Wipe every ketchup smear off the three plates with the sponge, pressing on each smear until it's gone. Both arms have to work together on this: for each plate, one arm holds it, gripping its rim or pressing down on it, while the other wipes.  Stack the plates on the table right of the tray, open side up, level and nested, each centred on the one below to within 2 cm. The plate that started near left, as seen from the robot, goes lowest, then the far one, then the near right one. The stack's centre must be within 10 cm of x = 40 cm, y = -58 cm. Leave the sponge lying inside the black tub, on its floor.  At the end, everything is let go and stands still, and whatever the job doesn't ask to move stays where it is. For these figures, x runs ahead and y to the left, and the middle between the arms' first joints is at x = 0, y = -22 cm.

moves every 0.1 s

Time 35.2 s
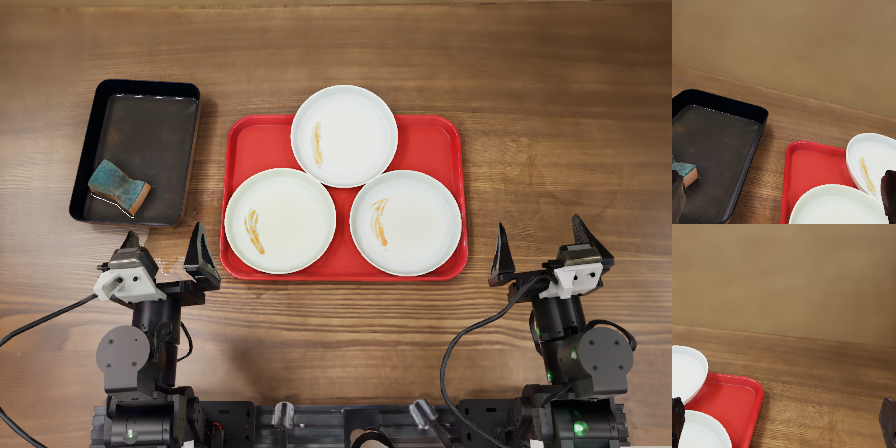C572 R561677309491501600599493509095 L439681308497508600597475505095

R496501500498501501500 L498500502498498499500
R492502500495501502500 L496500505496497499500
R485505501489503505492 L490498510491493497500
R483502502486507508492 L485491513490489496500
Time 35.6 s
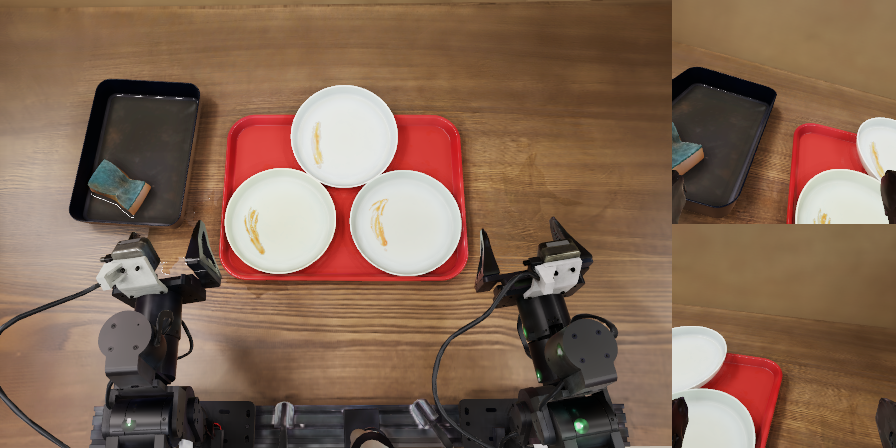C572 R554682309485512598599495516089 L438686310494519598596475511095

R482495502485511511490 L482484517489486495500
R486492503484516512494 L479483518489484495500
R487493504484518514492 L477483519488483495494
R486491506485519515494 L476485519487483495494
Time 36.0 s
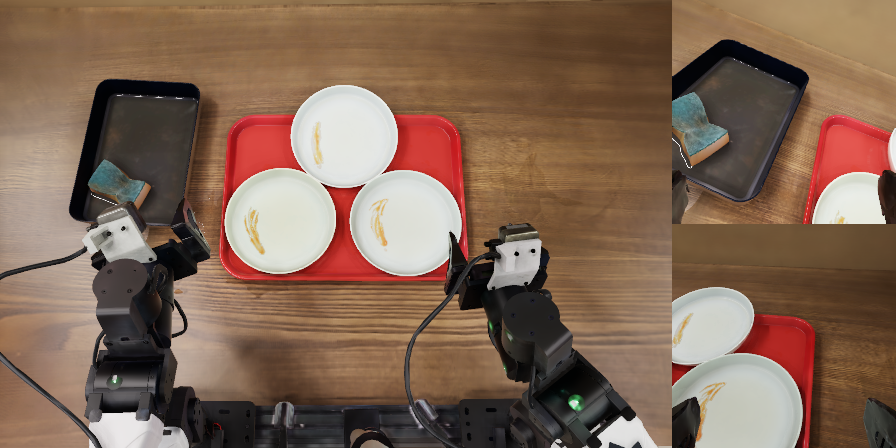C572 R544685309486533594599502514080 L433685315484536592593474526092

R483491506485518517491 L477485519487483495495
R478490506485517518494 L477485520488482495500
R473490506486516519492 L477484520489482495500
R469490507486515519494 L476485521489482495500
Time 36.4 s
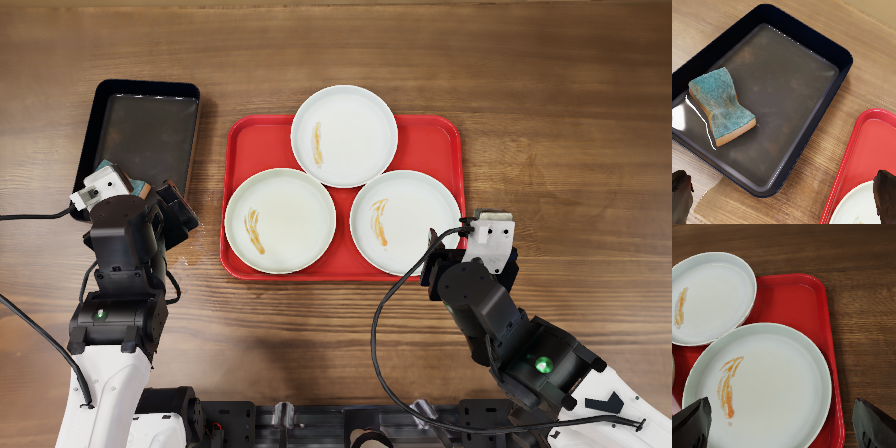C572 R536688309494554584599511500069 L428687320474558577586478546088

R468492506486514519491 L475483521489482495500
R465493506485513520494 L475484521488481495500
R462495505484511520492 L475485522489482496495
R459496504483510520494 L475485523489482496495
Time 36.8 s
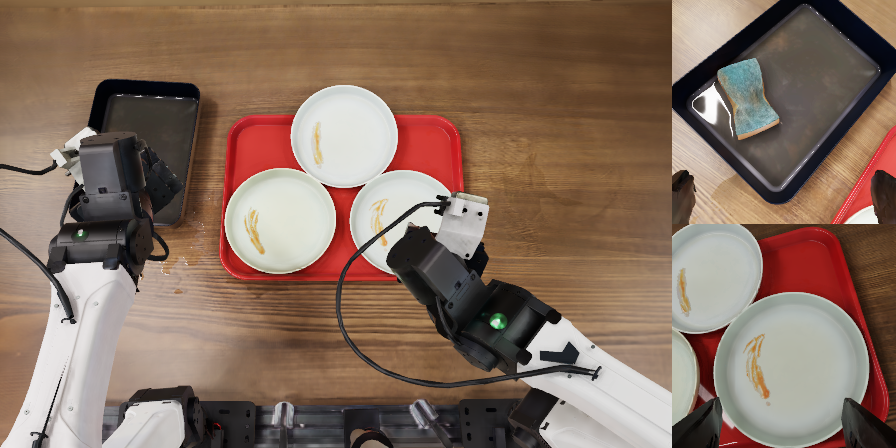C572 R527691310497569572597519485058 L422686326467574558576485563085

R457498503482509520491 L475487522488482497500
R456499502481508519494 L476487523488482497500
R456499501481508518492 L476490523490482497500
R456500501480508518494 L477493522491483498500
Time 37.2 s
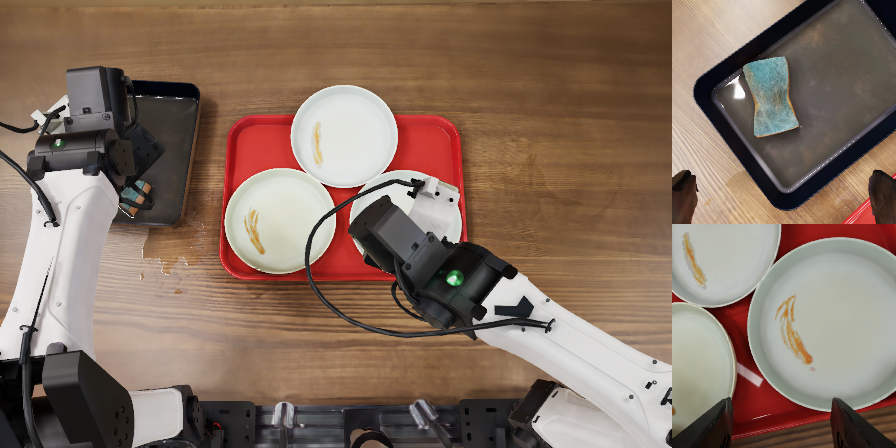C572 R516693310492583556592527472047 L416685332464586535565496576083

R457501501480508518491 L481505517494486499500
R457501501479508517494 L485516513497490500500
R458502501479508516492 L489522506499493501500
R458502502479508516494 L491523505501495502500
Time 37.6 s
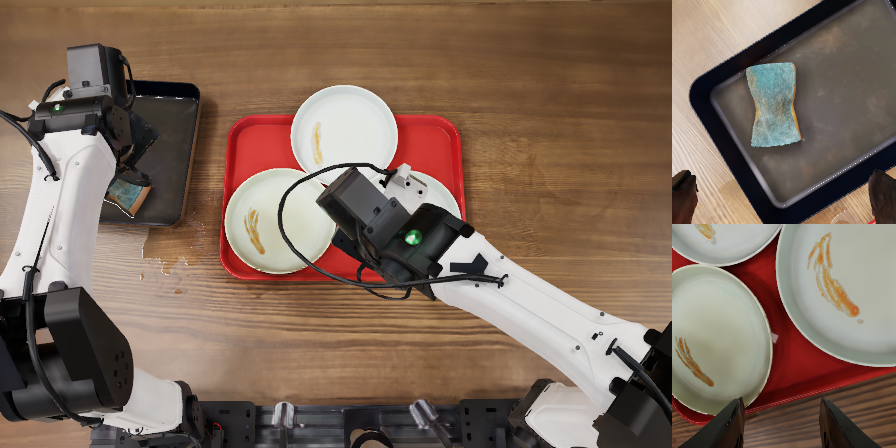C572 R502696310483592534585531458035 L413690337463589526557499583083

R463507502481507514494 L493519500500497502500
R468511501484507513500 L493515496498497502500
R479508501489505509500 L493508497498497502500
R485508503494504507500 L494505498499498502500
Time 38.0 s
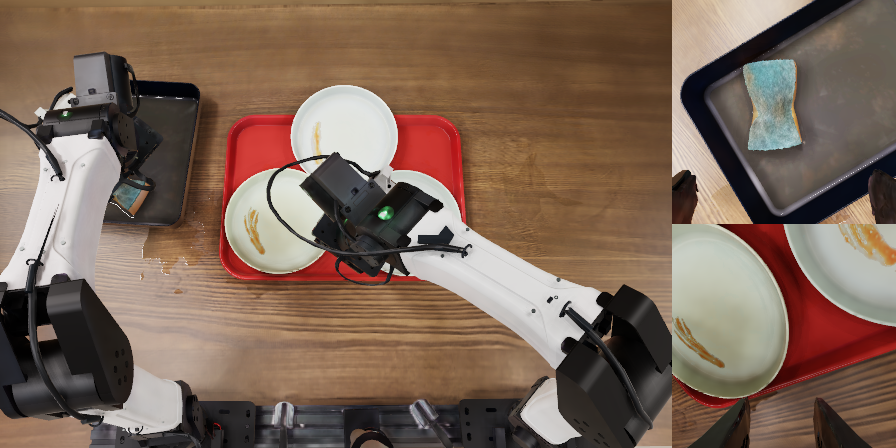C572 R496701309477595520581530449031 L413694337463589526556499583083

R488507506498503506500 L494504499499498502500
R491510506499503504500 L494504499499498502500
R497514503498502501500 L494504499499498502500
R500517500497502500500 L493504499499498502500
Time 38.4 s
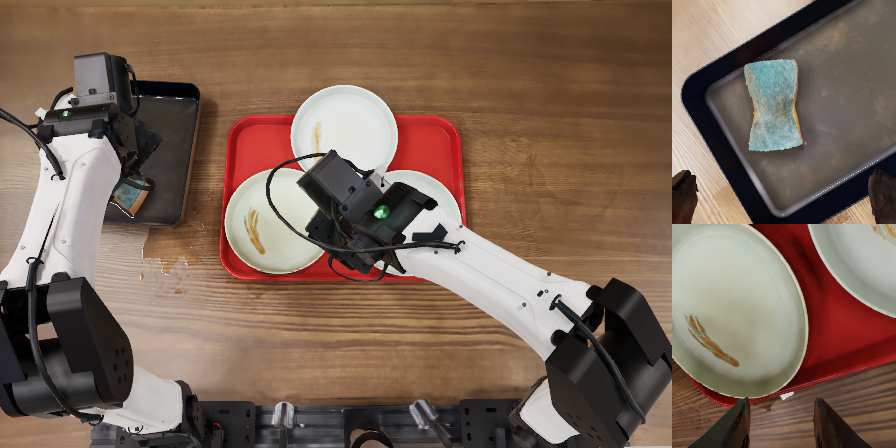C572 R492702310472594520579534449031 L413694337463589525556500583083

R501514500498502500500 L494503499
R501513501 L496502499
R501513501
R501514501
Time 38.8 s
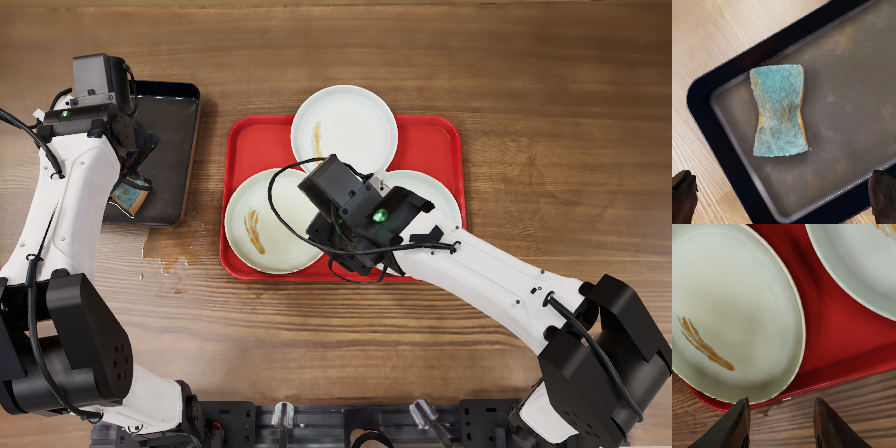C572 R492705310471594519578535448031 L411695336461589524555501584083

R502514501
R502511501
R502508501
R501506502
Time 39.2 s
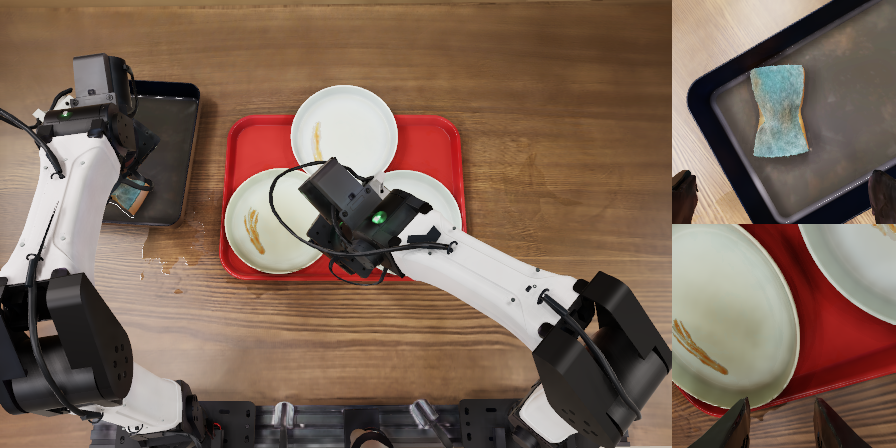C572 R492707310472594519578534448031 L411695336461589524554501584083

R501505502
R501505502
R501504501
R500503500
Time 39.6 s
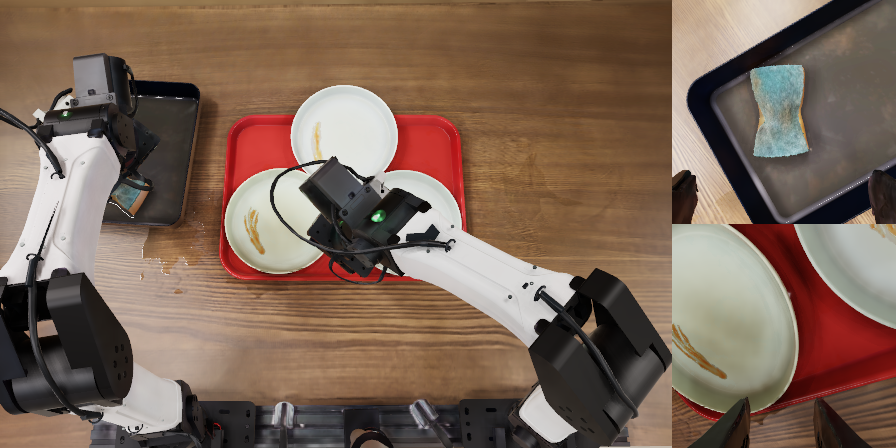C572 R492708310472594519578534447031 L411695336461589524554501584083

hold
hold
hold
hold
R499505500 L497507500500499500495
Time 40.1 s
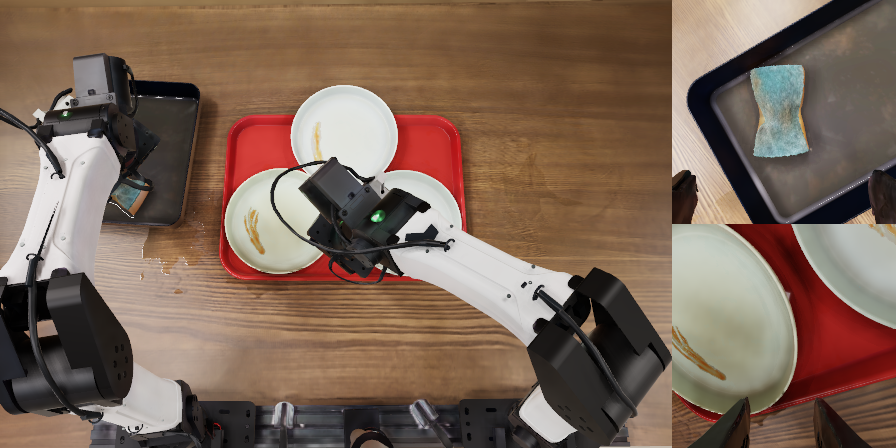C572 R492709310472594519577534447031 L411695337461589524554501584082

R499510500 L494513501500499500495
R499518499 L488525501500498500494
R498522498 L485533501499498500500
R498520498 L486533500
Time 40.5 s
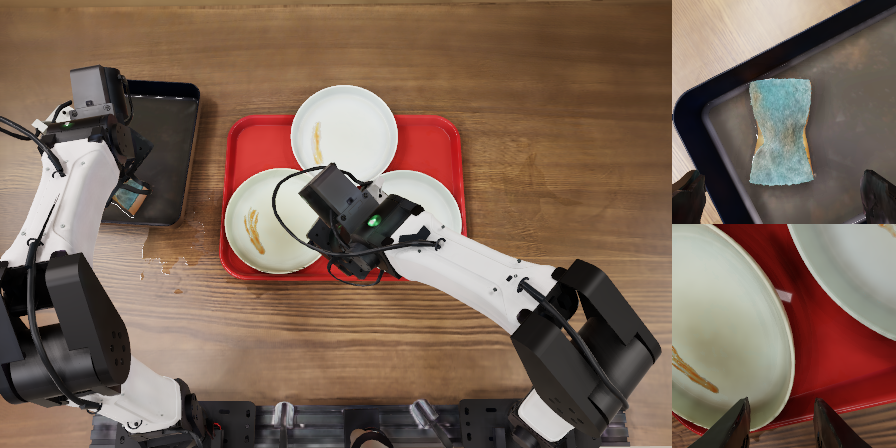C572 R492715311472594519577534446031 L406704338460588524550500586075

R499520498 L488534500497499499500
R499520499 L490534501
R499518499 L493529501
R500515499 L497527499498502499500
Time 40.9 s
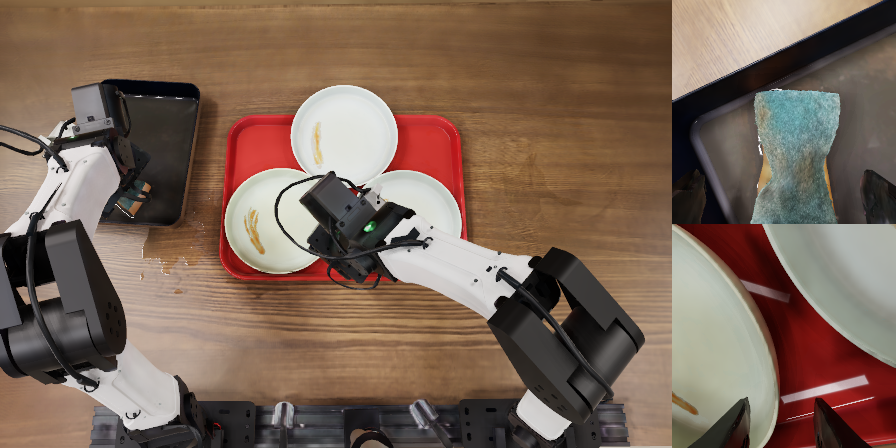C572 R492721311472594519577534446031 L402715338459588522548500588075

R499510500 L499522501499503499500
R498508500 L501521501499503499500
R498506499 L501516500498503499500
R498504499 L502513502498503499500
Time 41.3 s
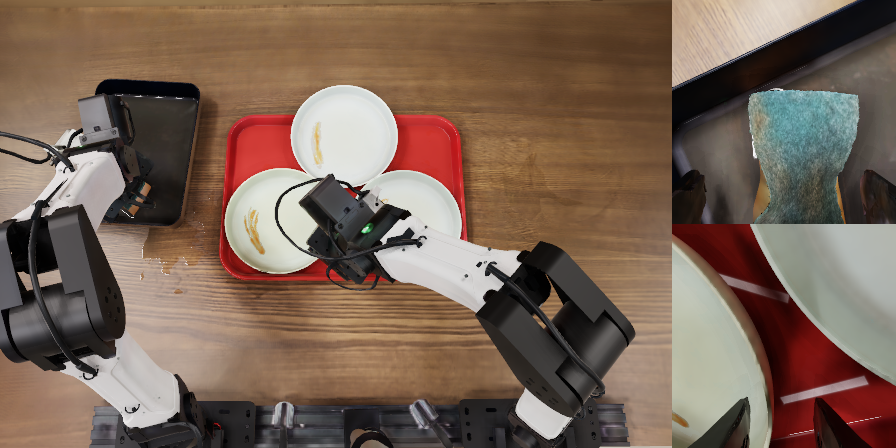C572 R491724311472594519577534446031 L401721338458588522548501588075

R497502500 L501510504499503499500
R497501501 L501510504499503499500
R496500502 L501509503499503499500
R495498503 L501508503499503499500
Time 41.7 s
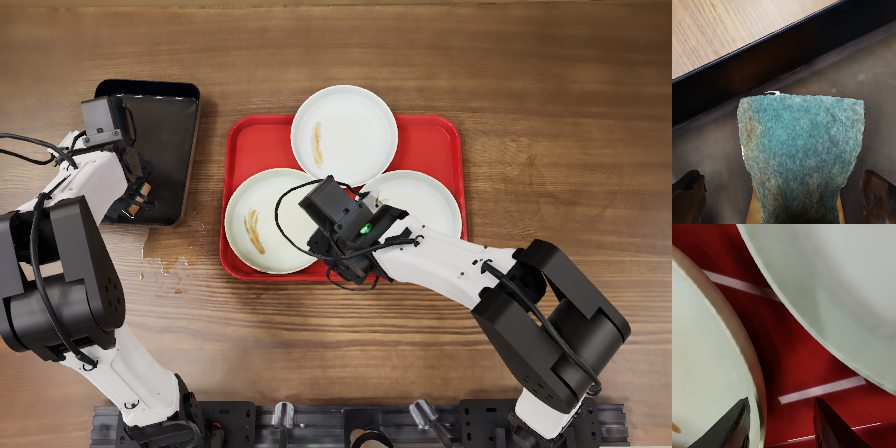C572 R492725311473595518577532446031 L401724339458588522548501588075

R494497504 L501508504499503499500
R493496505 L501508504499503499500
R493495505 L501505504499503499500
R493494505 L502501504500503499500
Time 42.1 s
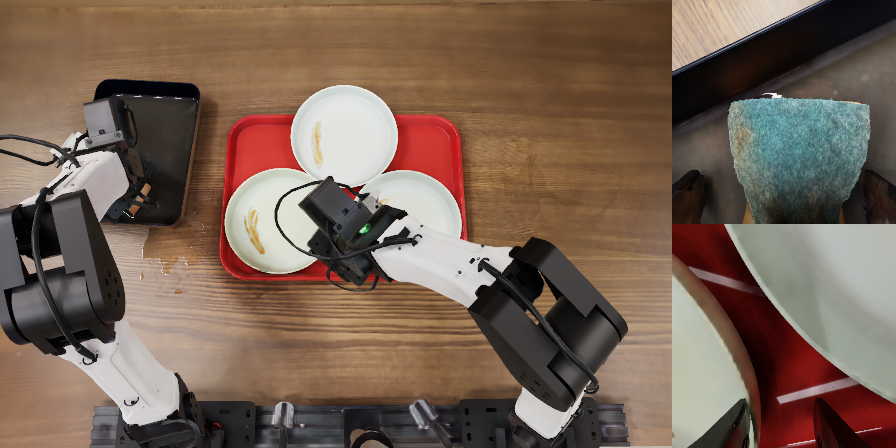C572 R492726311474595517578531445031 L400726340458588521548501588075

R493494505 L502500503500503499500
R493494505 L502500503500503499500
R492494505 L502501502500503499500
R493494505 L502501502499503499500
R495494504 L502501502
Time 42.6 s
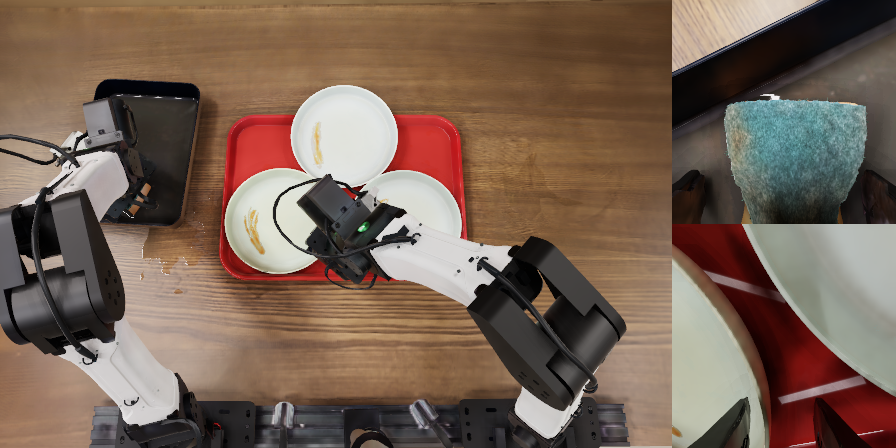C572 R491726312473595518577532446031 L400727340459588522549501587075

R496496502 L502500502
R498497501 L501499502
R498498500 L501499501
L500499501
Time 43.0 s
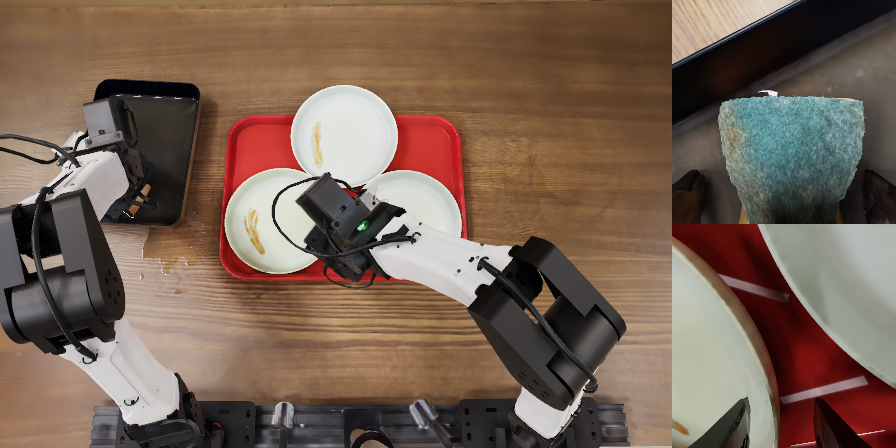C572 R490725312472594518577533446031 L401727340460589522550501587075

hold
L500498501
L500498501
L500498502
L500498502
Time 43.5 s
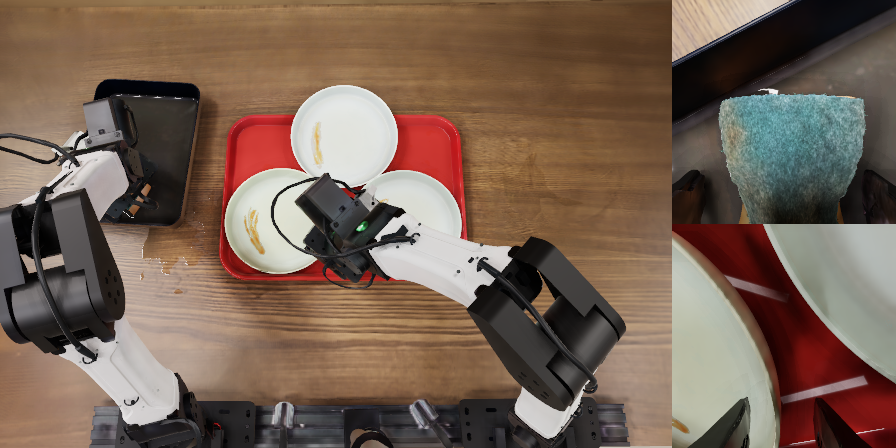C572 R490725312472594518577533446031 L401727340460589522550502586075

L499499502
L500499502
L500499502
hold
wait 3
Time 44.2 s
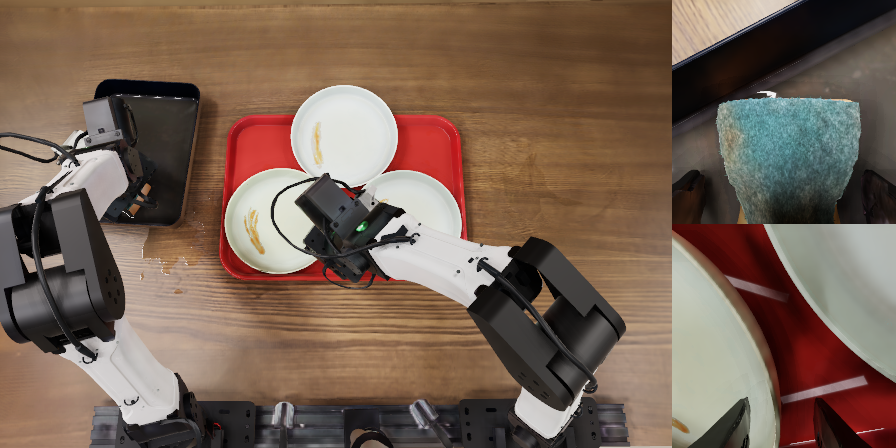C572 R490725312472594518577533446031 L401727340460589522550501586075

R501499501500500500469 L500500500501500500460
R501499501500500500469 L500500500501500500460
R500499501500500500491 L500500500500500500460
L500500499500500500460
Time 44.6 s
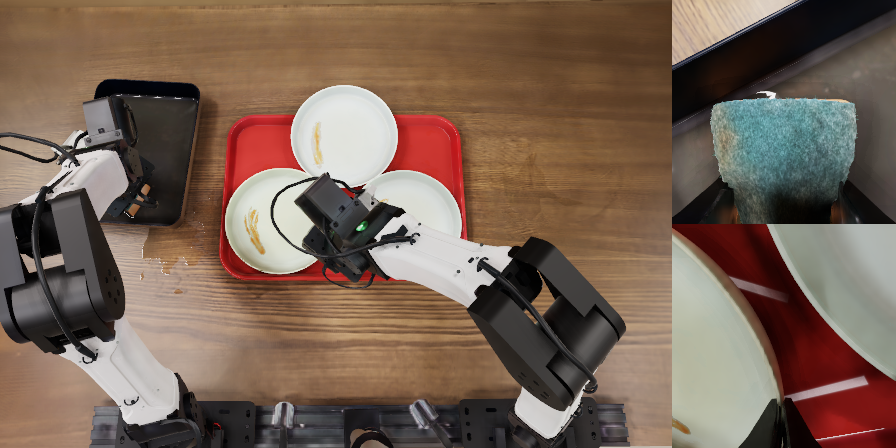C572 R490725312472594518577533446003 L401727340460589522550501586044

L500500500501500500460
L500500500500500500460
L501494499
L502489498
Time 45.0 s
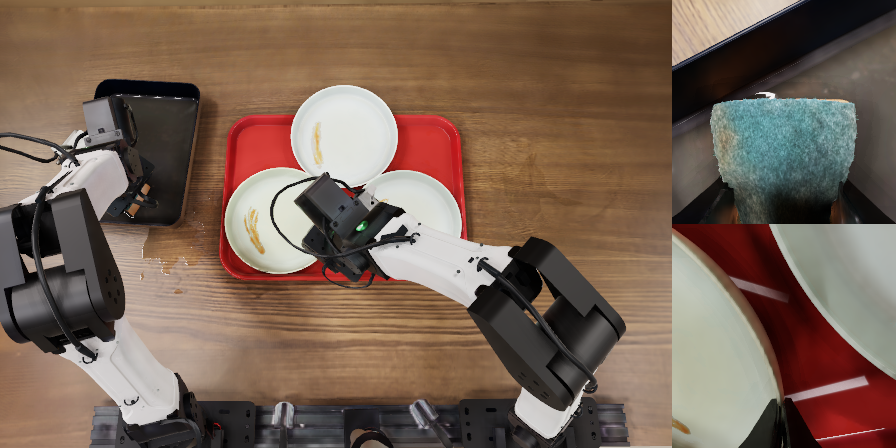C572 R490725312472594519577534446003 L401727340460589521550502586043

L504474498
L506458501
L504456504504499501490
L508451510508503502490
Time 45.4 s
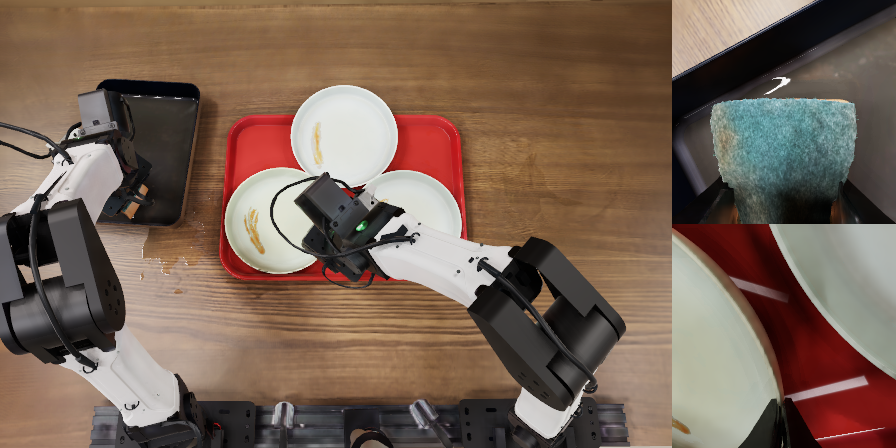C572 R490725312472594518577533446003 L402720338461590518550505586043

L513452506507506502490
L523462501505513501490
L529470501505519501490
L535482497502524500490
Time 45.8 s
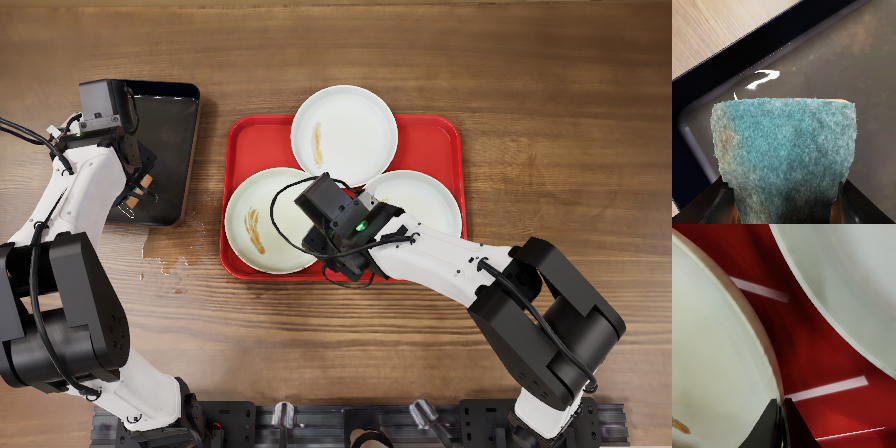C572 R490725312472594518577533446003 L407711339462589526557501582043

L538492491500527500490
L539495491500529500490
L540494491500530500490
L540494492500530500490
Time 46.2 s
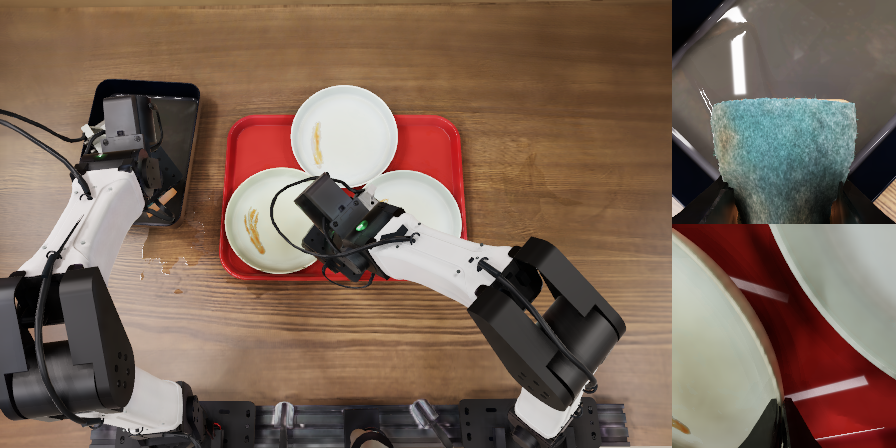C572 R490725312472594518577533446003 L420710336472589535579501562043

L540494491500530500490
L540495491501530500490
L540495491501530500490
L541495491501530500490
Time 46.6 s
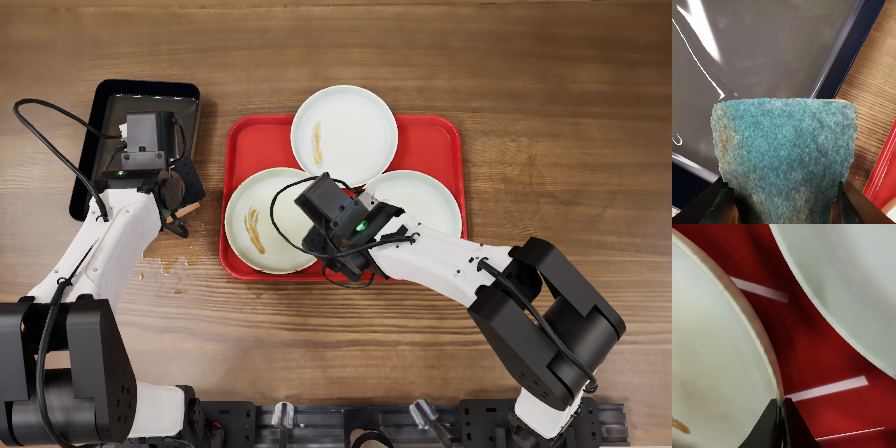C572 R490725312472594518577533446003 L430710334481589541591501541043

L541495490501531500490
L541495490501531500490
L540495490502531500490
L541496490502530499490
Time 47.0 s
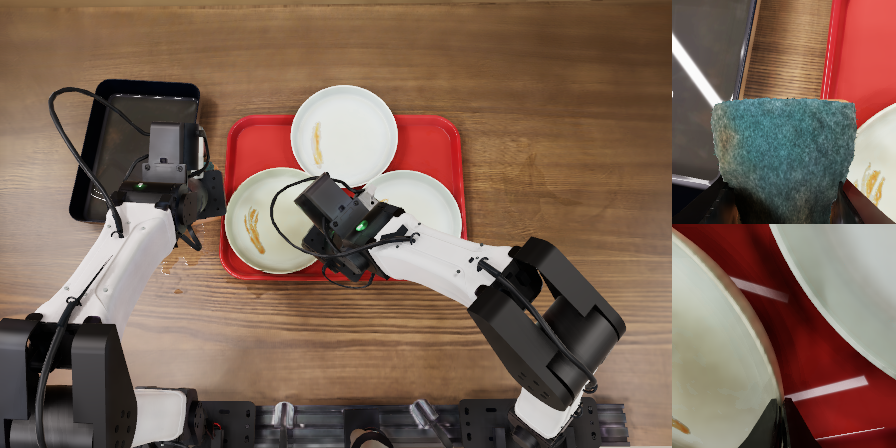C572 R490725312472594518577533446003 L443710331495590544600501510043

L541496489501530499490
L541499489501530499490
L539502489502528499490
L529503490502521499490
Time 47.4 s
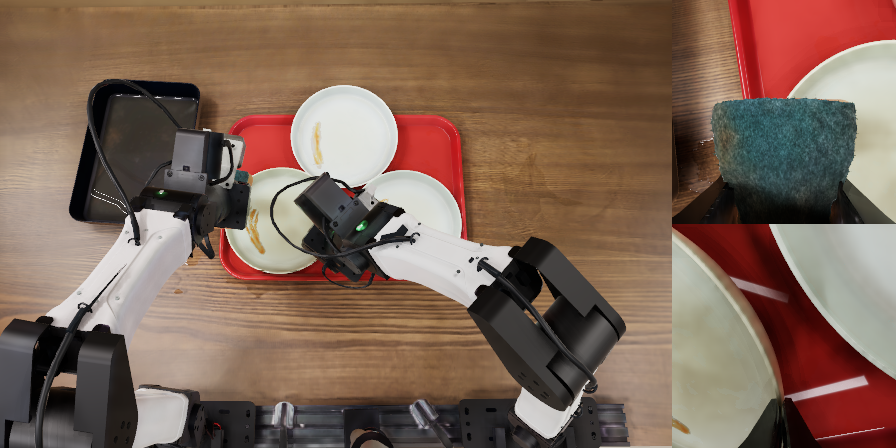C572 R490725312472594518577533446003 L453710330506590544599501486043

L524505491501517499490
L520507492501514499490
L520509491501512499490
L517512490500511499490
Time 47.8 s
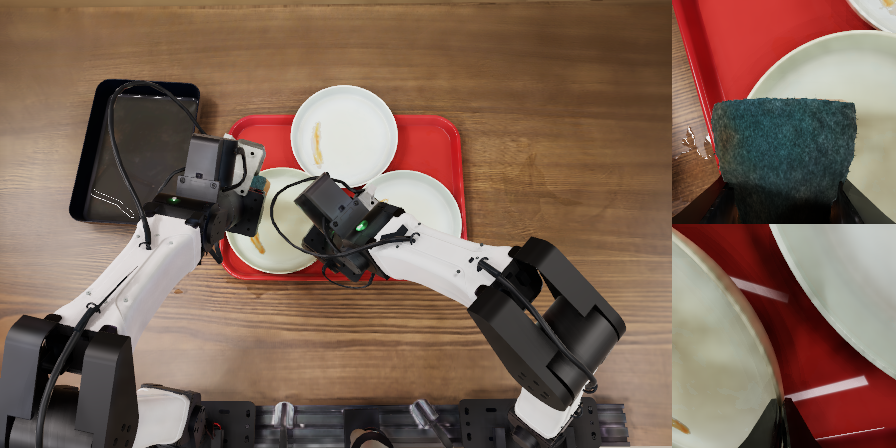C572 R490725312472594518577533446003 L460712329513588545596501472043

L514512490499509499490
L511510491498507500490
L511510492498507500490
L510510493498507500490
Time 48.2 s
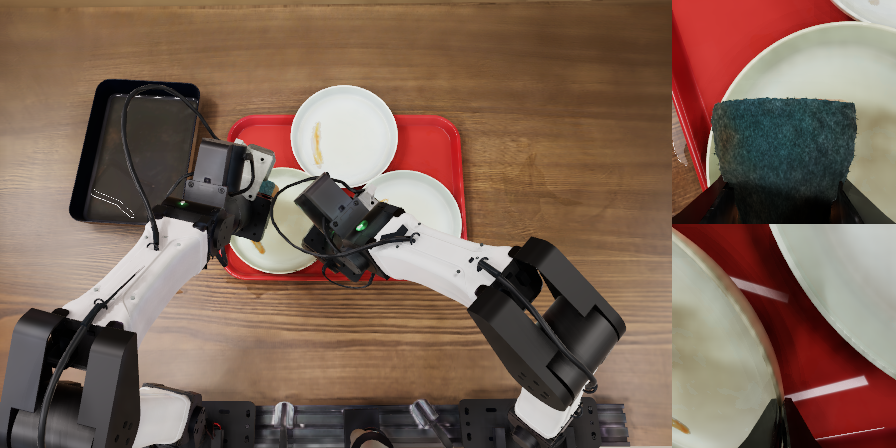C572 R490725312472594518577533446003 L463714328514589544594501467043

L510511492498507499490
L510511491498507499490
L509509491499506499490
L507507492499505499490
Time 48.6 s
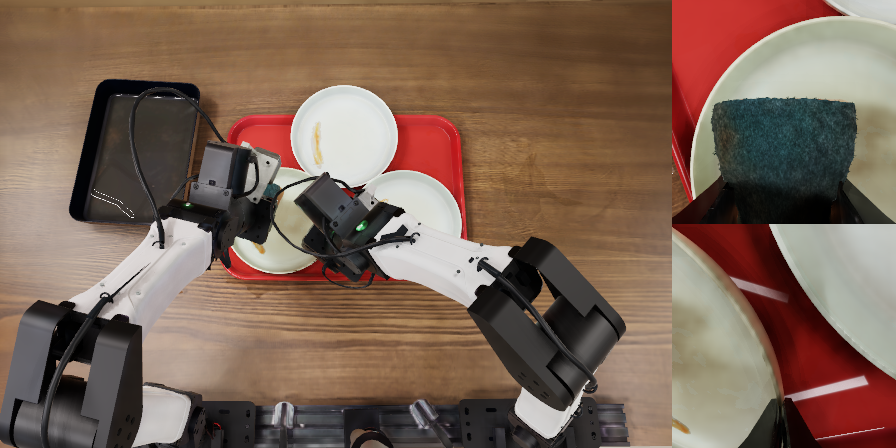C572 R490725312472594518577533446003 L464716328516589544593501464043

L506506493499504500490
L505505493498503500490
L505505493498503500490
L503504494499503500490
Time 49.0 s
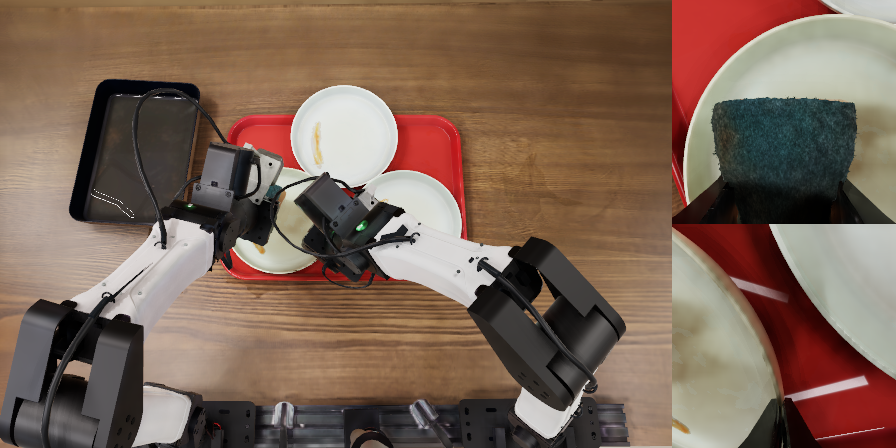C572 R490725312472594518577533446003 L465716327516589544593501463043

L503504494
L502503496
L502500499
hold
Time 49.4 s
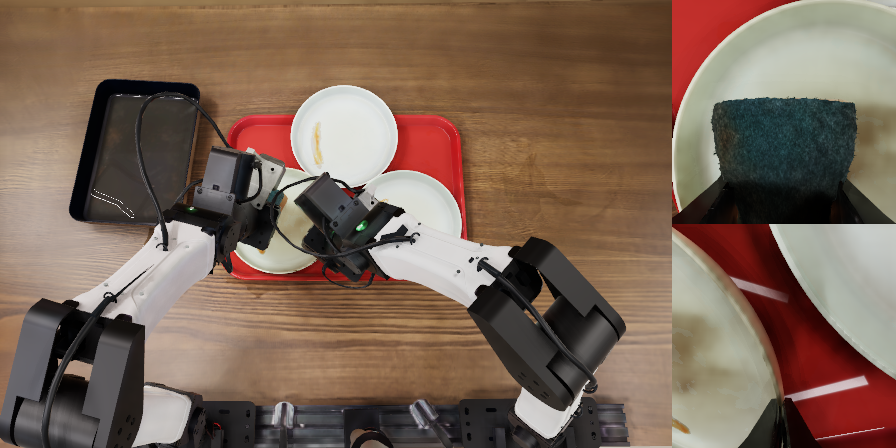C572 R490725312472594518577533446003 L465717326517589542592500461043

hold
hold
L500502501
L500506501
L499512501
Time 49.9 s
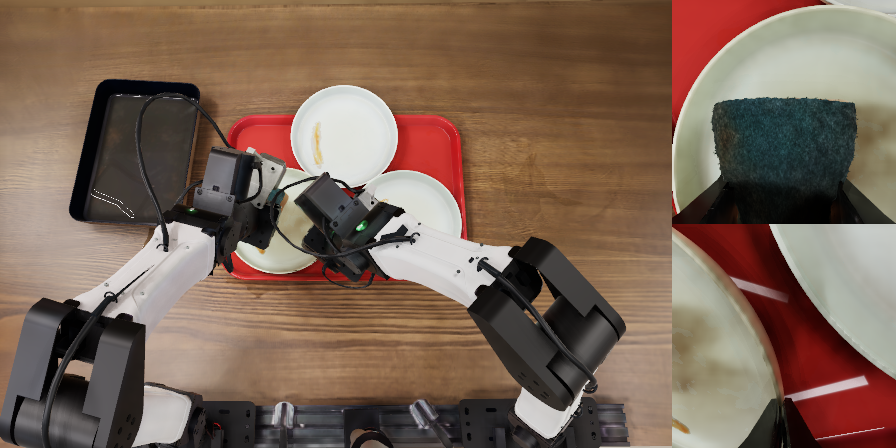C572 R490725312472594518577533446003 L466717326518588543592501461043

L499517499
L498515498
L498513498
L498511500
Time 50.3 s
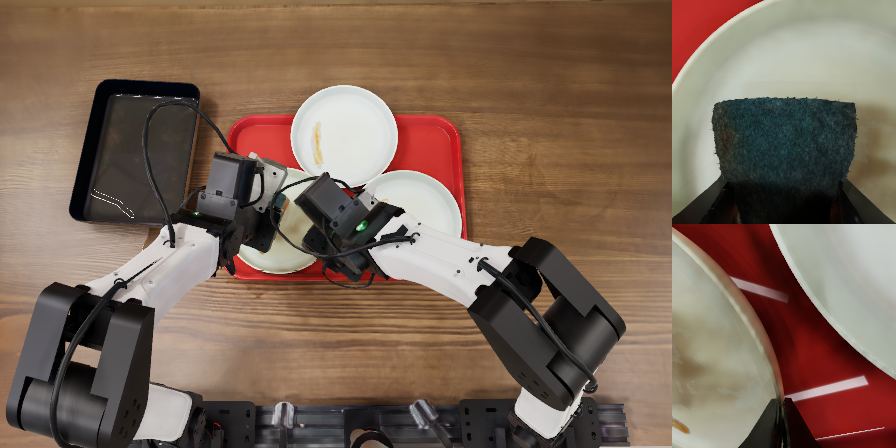C572 R490725312472594518577533446003 L466722326518588543592501461043

L498512499
L498511499
L498511499
L498511499
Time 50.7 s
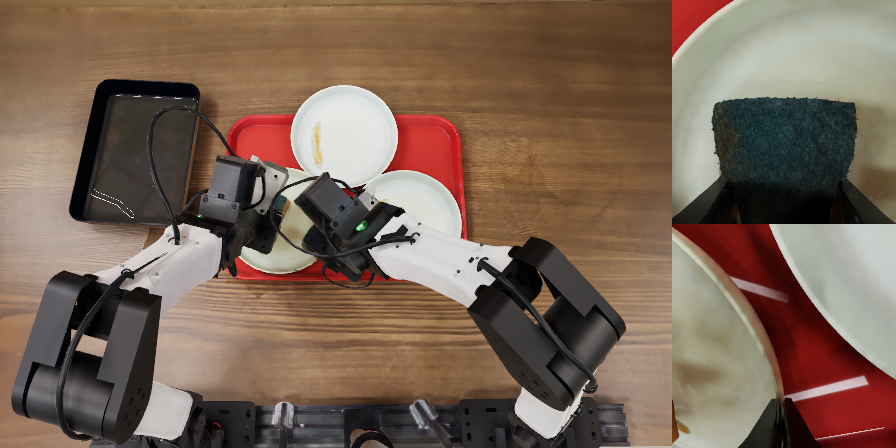C572 R490725312472594518577533446003 L466725327518588543592501461043

L498509498
L497507498
L497505498
L497505498
L497505498
L497505498
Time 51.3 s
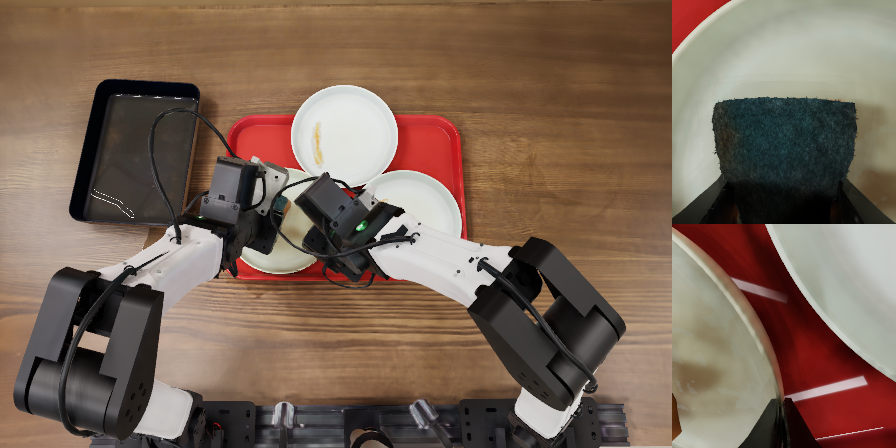C572 R490725312473594518577533446003 L466726327518588543592500460043

L497505498
L498504498
L498503498
L498503498
L498502498
L499502498
L501502496
L503502494
L506503491
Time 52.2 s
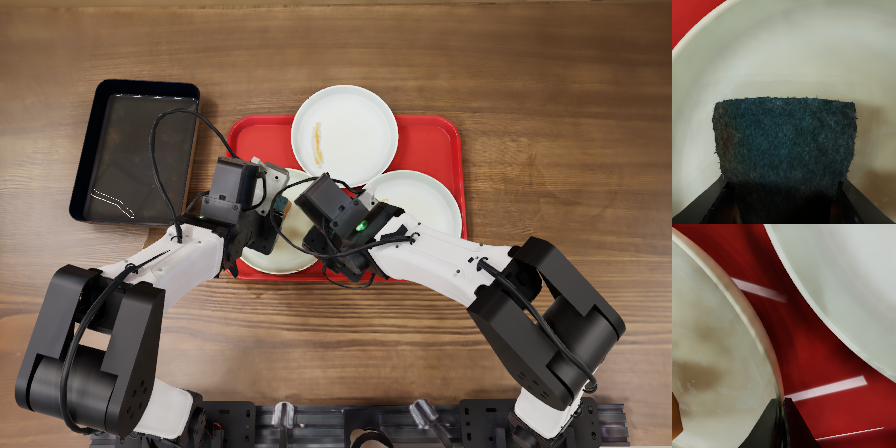C572 R490725312473594518578533446003 L466726327518588543592501460043

L510503487
L512503484
L515504482497499498490
L515503482497499497490
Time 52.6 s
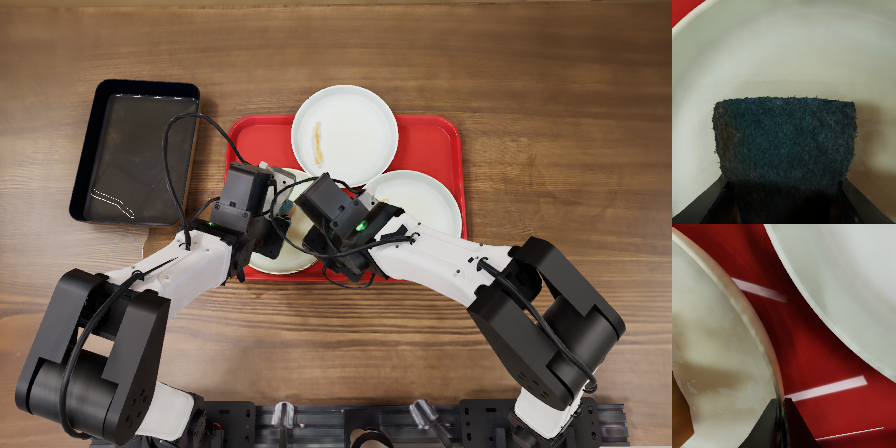C572 R490725312473594518577533446003 L468726325516588545592504461043

L514502483497499497490
L511494486497500497490
L508486489497500497490
L505470495498500497490
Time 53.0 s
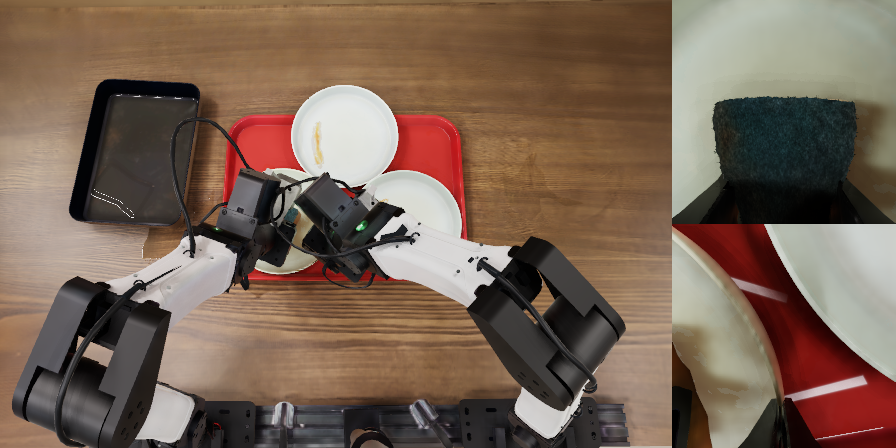C572 R490725312472594518577533446003 L470726321515590540592502461043

R500500499 L503456503501499497490
L505459511505499496490
R502500500 L498454516508499495490
R502499499 L488451515508499495490
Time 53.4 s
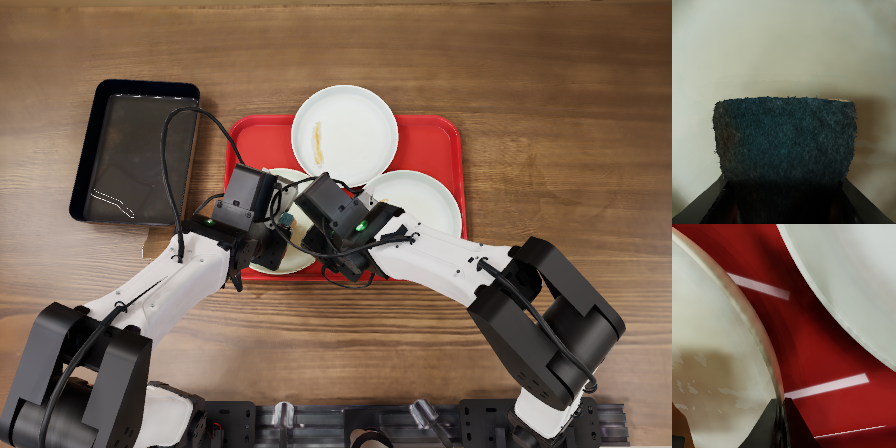C572 R489725312471594518577534446003 L468720317514593534592501461043

R501498498 L484447517509500495490
R500495497 L481444519511501495490
R500492496 L480445516510502496490
R499490496 L480448514510503496490
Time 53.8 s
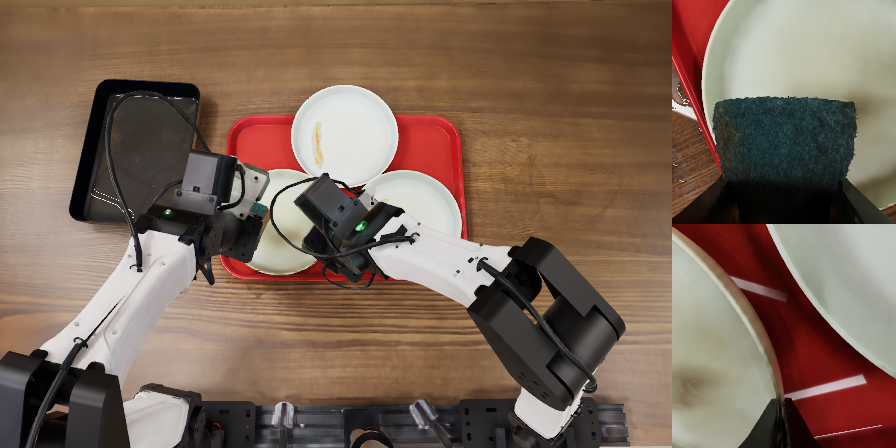C572 R490725311473595517578532446003 L459710317514593534593499464043

R498489498 L488455516511504496490
R497480499 L493461515511504496490
R498475499 L496466512509503497490
R496472500 L496467512509502497490
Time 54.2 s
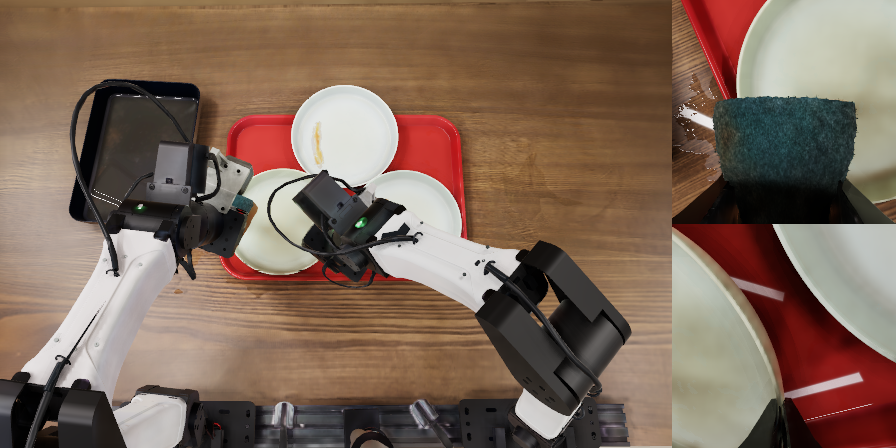C572 R490721311473595517578531446003 L455705318515593534593499462043

R496474500 L496467513510502497490
R497481499 L498469513510502497490
R498485498 L500471512510501498490
R498486498 L502472512509501498490
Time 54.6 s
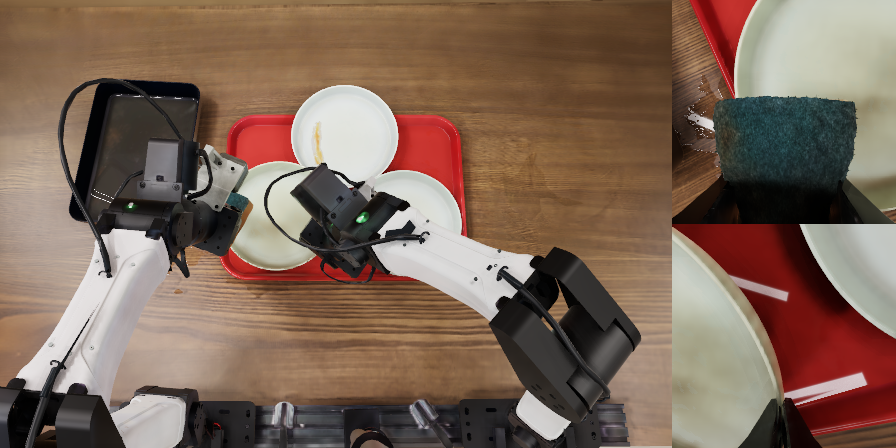C572 R490717311473595517578532446003 L453704318516592535592499461043

R499484498 L502473512509501498490
R498483498 L502474512509501498490
R498482498 L502475512509500498490
R498485498 L502479510507500498490
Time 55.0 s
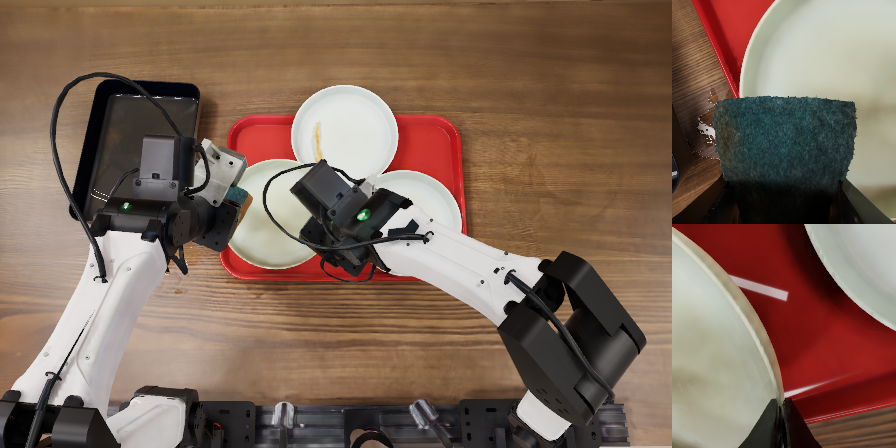C572 R490714311473595517578532446003 L454699320517590540592500461043

R498488498 L501488506504500498490
R498491498 L500496502
R499492498
R499492498
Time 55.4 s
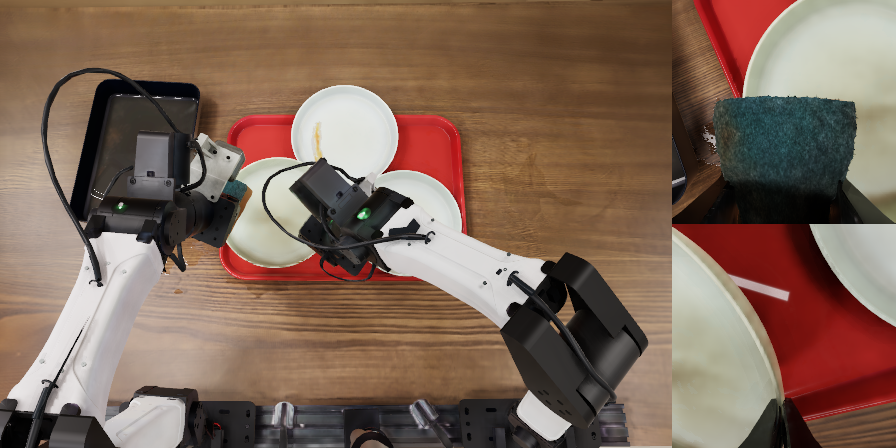C572 R489713311473595518578532446003 L454698321518589541592499461043

R499493498
R498493499
R499496499
hold
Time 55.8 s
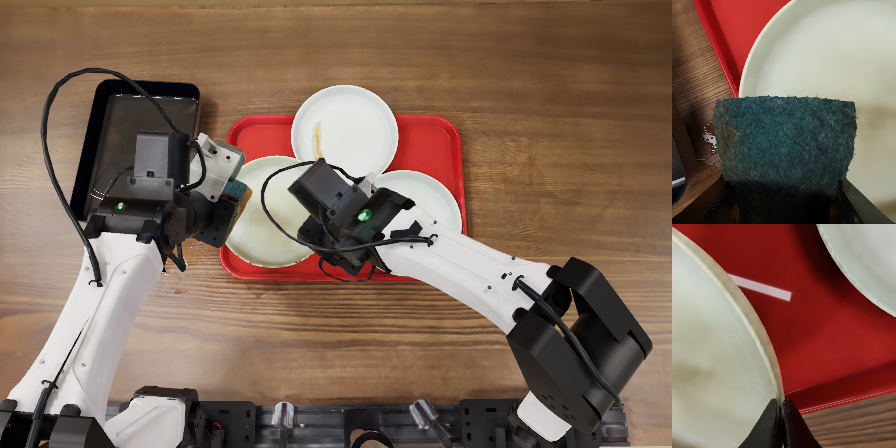C572 R489711311472594518577533446003 L454697321519589542592499461043

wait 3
R508501502
R516501504
R530501506500498499498
R543506507499497499498
